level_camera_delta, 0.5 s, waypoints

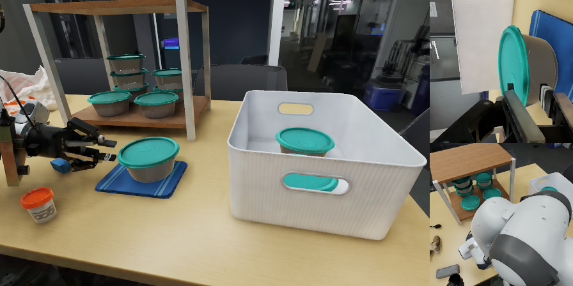R -257 264 483, 97 23 6, -23 97 -1, 35. Camera 338, -1 46 89, 100 2 0

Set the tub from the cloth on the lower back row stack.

R518503502499501501499
